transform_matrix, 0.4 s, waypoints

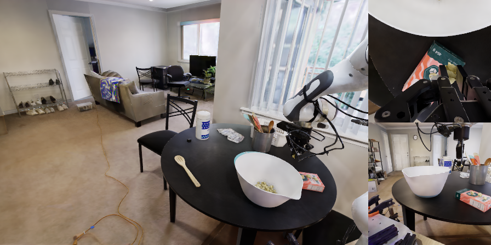R 457 -229 195, -2 -2 -100, 100 6 -2, 17. Camera -98 523 706, 87 -26 -41, -29 -96 1
matrix: -0.057 0.998 -0.022 0.457 0.998 0.056 -0.018 -0.229 -0.016 -0.023 -1.000 0.195; gripper: 0.017

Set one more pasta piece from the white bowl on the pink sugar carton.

matrix: -0.067 0.998 -0.009 0.471 0.998 0.067 0.001 -0.276 0.001 -0.009 -1.000 0.113
